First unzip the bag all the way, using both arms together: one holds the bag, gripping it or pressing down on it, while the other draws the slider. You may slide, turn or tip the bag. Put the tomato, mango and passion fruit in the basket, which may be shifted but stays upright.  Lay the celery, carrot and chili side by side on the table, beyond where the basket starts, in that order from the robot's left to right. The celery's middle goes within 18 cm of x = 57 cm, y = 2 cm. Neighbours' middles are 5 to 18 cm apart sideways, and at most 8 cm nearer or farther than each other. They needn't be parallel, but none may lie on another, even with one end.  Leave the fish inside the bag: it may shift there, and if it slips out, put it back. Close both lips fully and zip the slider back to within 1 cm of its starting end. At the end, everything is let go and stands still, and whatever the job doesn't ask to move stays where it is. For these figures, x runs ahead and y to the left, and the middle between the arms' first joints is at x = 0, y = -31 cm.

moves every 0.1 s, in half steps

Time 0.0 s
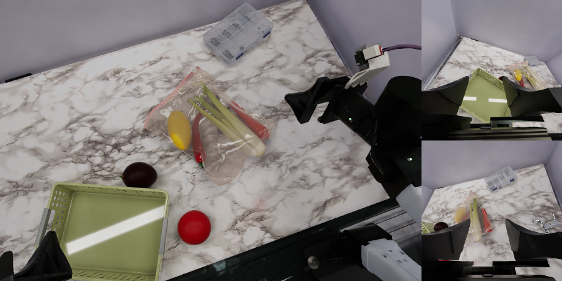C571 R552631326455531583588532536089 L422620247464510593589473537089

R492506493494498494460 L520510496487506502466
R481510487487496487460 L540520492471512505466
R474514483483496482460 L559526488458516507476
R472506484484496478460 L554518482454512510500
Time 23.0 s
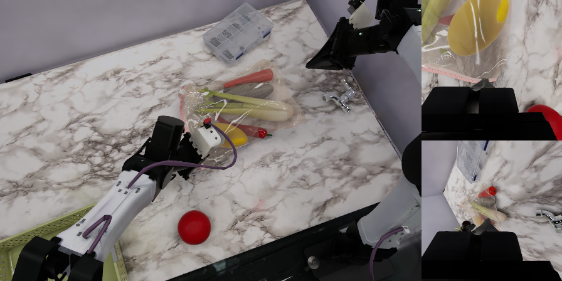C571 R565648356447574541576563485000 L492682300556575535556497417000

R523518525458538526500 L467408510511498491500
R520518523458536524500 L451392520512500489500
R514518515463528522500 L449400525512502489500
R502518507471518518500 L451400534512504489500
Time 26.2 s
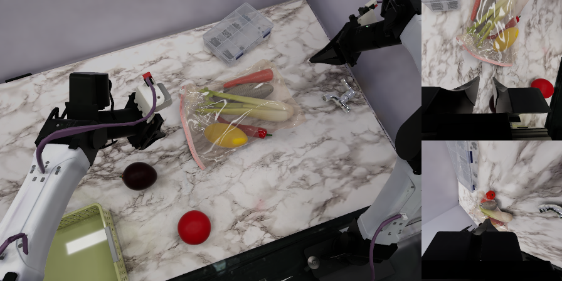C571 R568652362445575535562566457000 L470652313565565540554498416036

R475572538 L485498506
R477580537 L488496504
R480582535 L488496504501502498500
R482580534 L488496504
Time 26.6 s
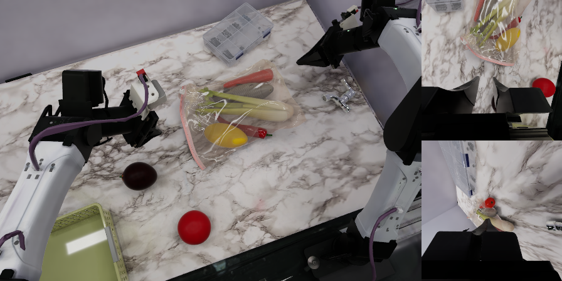C571 R563661367443575535562567459000 L468651315566564541554498416037

R482592523 L481496506
R479602512497506497500 L479496508501502498500
R475596500497506497500 L479496508501502496500
R473586498497506497500 L477496507
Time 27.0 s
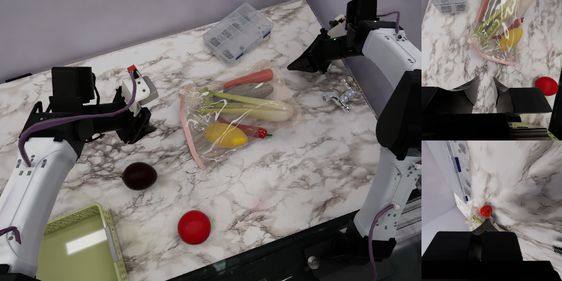C571 R558671368443574535561567458000 L464650317566562541554499416037

R466562499497506495500 L477494507501502496500
R461542504499506496500 L479494508
R451538501498506493500 L479492508501504496500
R443540494494504494500 L479494506499504496500
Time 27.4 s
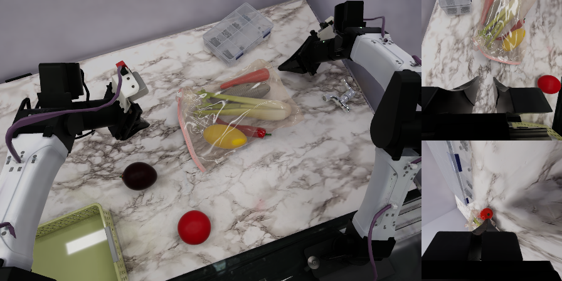C571 R552673370442573537561569460000 L460648319567561542554499416037

R439540488492504493500 L479496506499504496500
R437540486490504492500 L480496504
R452534486489506494500 L480496504499504496500
R466528487489508494500 L480494504499504496500
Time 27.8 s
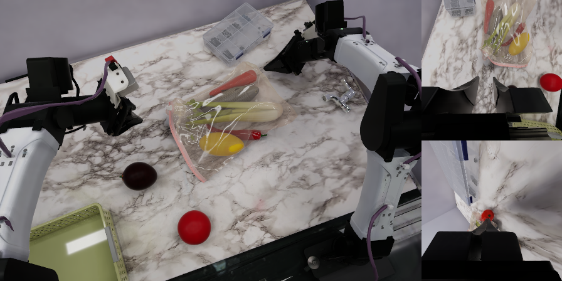C571 R542673370442573536562568461000 L456647321569559543553499415037

R495512496494506494500 L487498500
R516494503496504492500 L495502496
R526478504506496489500 L503504492
R532462506513486487500 L504504493
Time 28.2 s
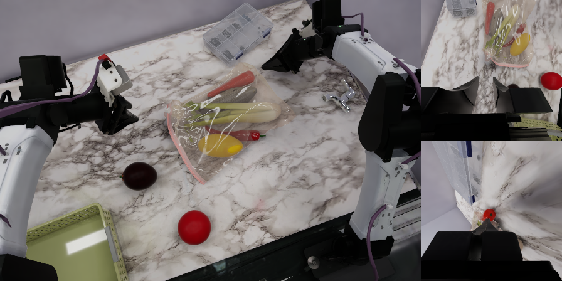C571 R541670370442573536562568461000 L454646321569558542553499415037

R530464499522476484500 L504504495
R530462493529470482500 L504504495
R525462487535464482500 L503502497
R522450484540460482500 L503502497
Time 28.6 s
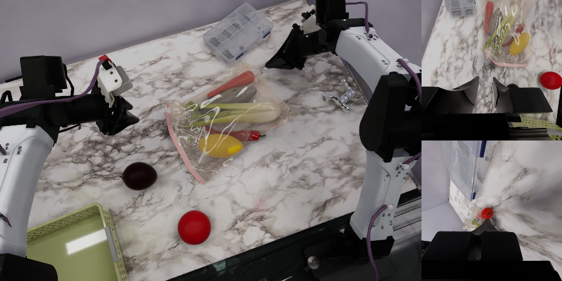C571 R543669370443574536570567475000 L455647321570558542552498415037

R518436485544458483500
R518430483546458483500
R516434482546458483500
R517440480546456483500
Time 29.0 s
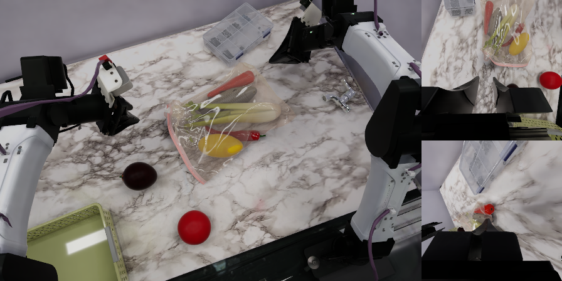C571 R544660369440570539577563505000 L455647321570558541552498415037

R516446478544456483500
R517452474542456482500
R512458470541456484500
R507462466541456484500
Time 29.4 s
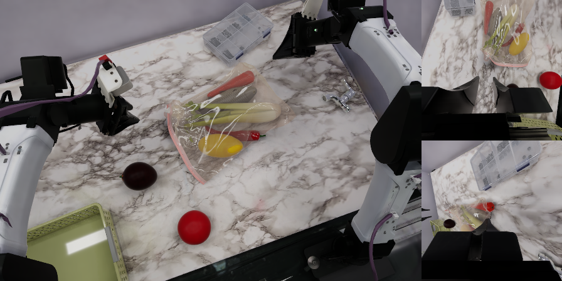C571 R544655367437567539578555530000 L455647321570558541552498415037

R499470460541456484500
R492478455541456484500
R483482454541456484500
R476482458546456483500
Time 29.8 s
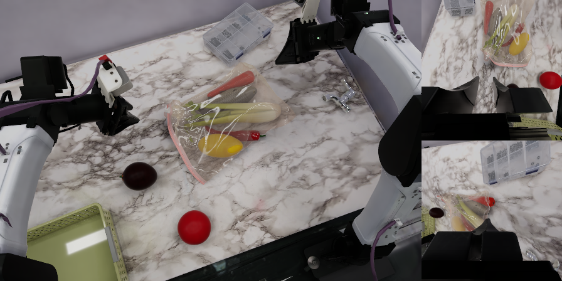C571 R544652361434566537573542554000 L455647321570558541552498415037

R470480463549454485500
R470480463549454485500
R475480468549456487500
R482484473544462489500
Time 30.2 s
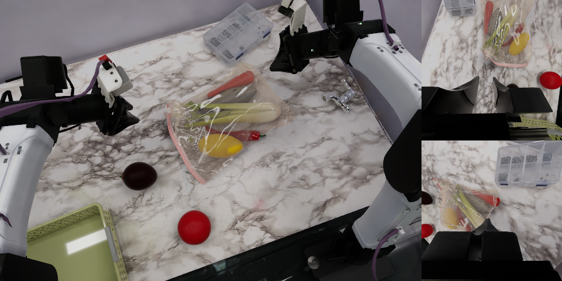C571 R539651355431564535561525575000 L455647321570558541552498415037

R485486476539468492500
R490488484529476495500
R490488486525480496500
R490490486525480496500
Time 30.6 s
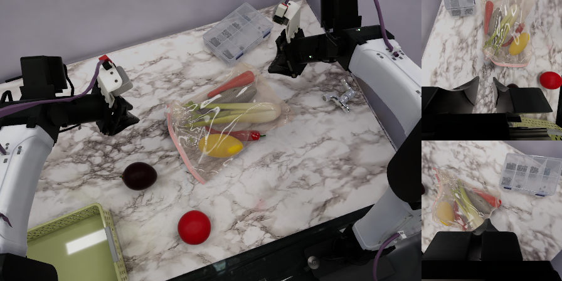C571 R538650354430562534553514583000 L455647321570558541552498415037

R488492479523480495500
R487490477523478495500
R488488479523480495500
R492488485518486497500
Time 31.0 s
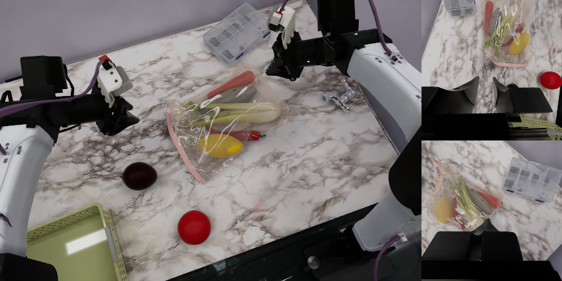C571 R536650351429562533546506588000 L455647321570558541552498415037

R496492488513490500500
R497492491510494501500
R497494491508496501500
R499494491506496500500
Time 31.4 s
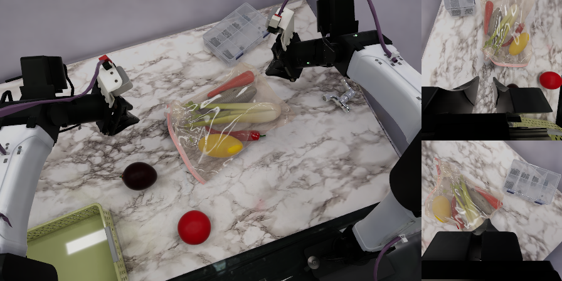C571 R536650351428561533544504589000 L455647321570558541552498415037

R499494491506498502500
R498492493506498502500
R497494495
hold
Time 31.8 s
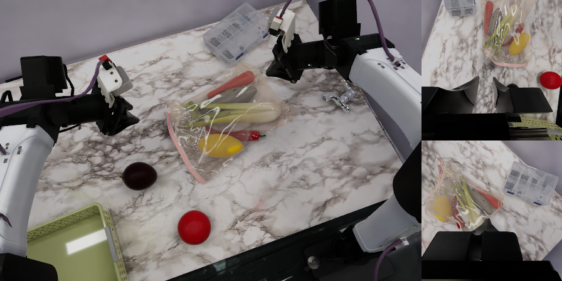C571 R536649350428560534544502590000 L455647321570558541552498415037

hold
R500504500
R501506498
R501506498
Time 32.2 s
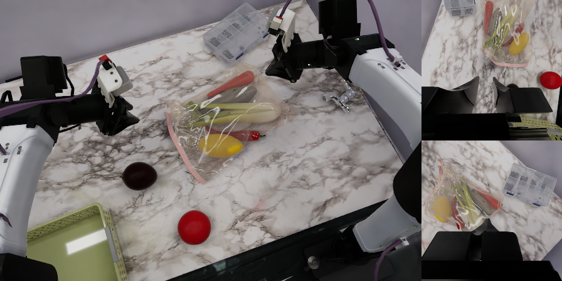C571 R536649350427560534543502590000 L455647321570558541552498415037

R503504499
hold
hold
R503512499 L520520509
R505520497 L541540518500498500500
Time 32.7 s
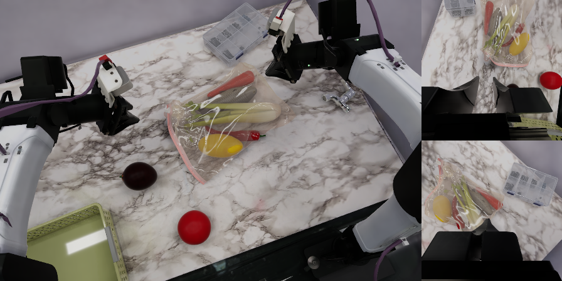C571 R536649350427560534543502590000 L455647321570558542552498415037

R505528497 L555556525
R503526499 L562562529
R501522503 L553560537499494502500
R500518506 L539558536499490502500
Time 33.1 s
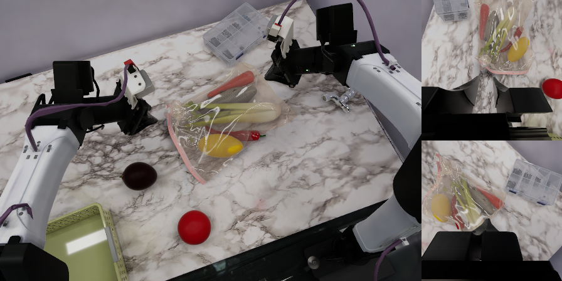C571 R536652349427560533543502590000 L465653323572557540550498413037

R501518503 L522550530499490504500
R504518501 L516544527499490504500
R504518499 L515536526499492504500
R505520497 L515534524499492504500
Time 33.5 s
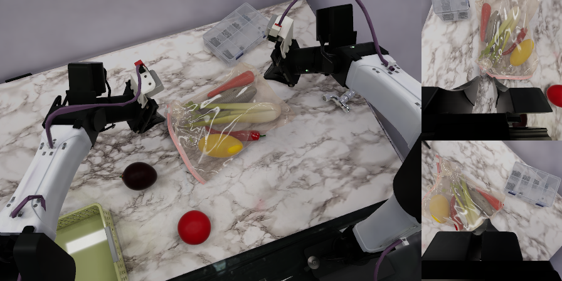C571 R535652350426558534543501591000 L469658326571557541551498414037

R505520497 L514534521497494503500
R505518497 L511528518499494504500
R505518497495502496500 L508524520499494504500
R506518496495502496500 L510520522501494504500
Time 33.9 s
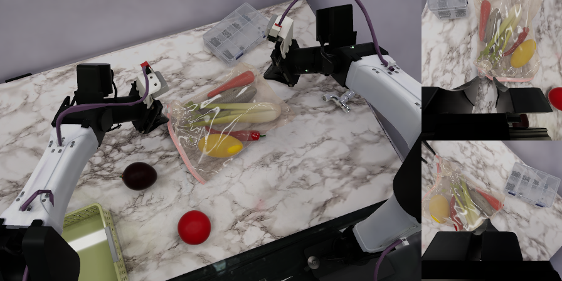C571 R535652350426558534542501591000 L470661327571557541552497414037

R505518497495502496500 L511520523501494504500
R505518497495502496500 L511520523501494504500
R505518497495502496500 L508512521503494505500
R505516497495502496500 L503506522503494503500
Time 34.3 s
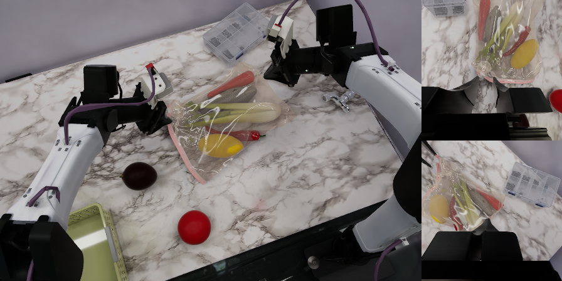C571 R535652350426558534542501591000 L472663327571558540552496415037

R505516497 L501502522503496503500
R505516497 L502502520503496503500
R505516497 L502502520503496503500
R505516497 L501502517503496503500
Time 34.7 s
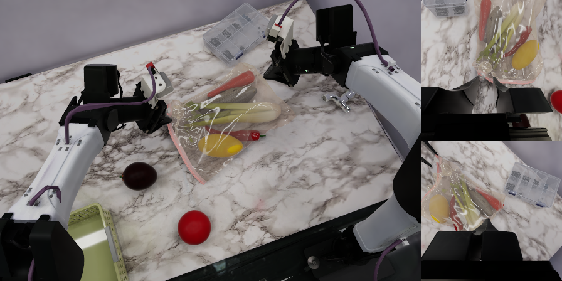C571 R535652350426558534542501591000 L472663328571558541552496415037

R505516497 L501500515
R503514497 L501500511
R503514497 L499498508
R503514497 L499498504
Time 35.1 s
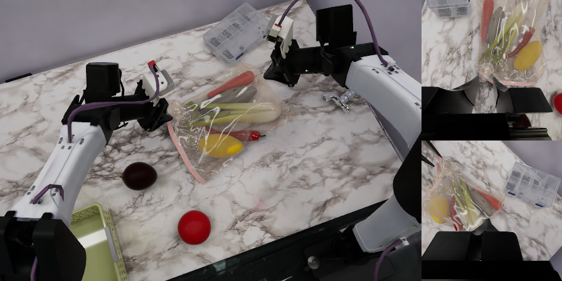C571 R535652350426558534542501591000 L472663329569558542553498415037

R503514497
R503514497
R503514497
R503514497
R503514497
R503516497 L501502498500500500463
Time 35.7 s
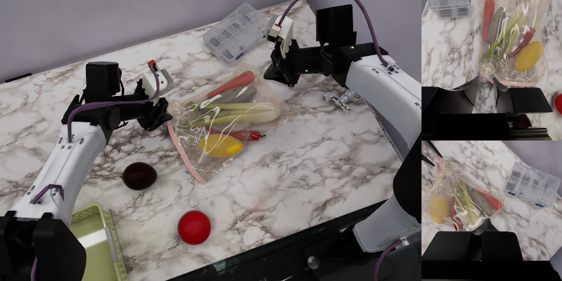C571 R535652350426558534542501591000 L472663330569558543554498416030

R503518497 L501500498500500500463
R503518497 L501502498500500500477
R504518495 L501500498500500500483
R504518495 L508508484496502505483
R504518495 L513516466493502508483
R503518497 L520524452491504514490
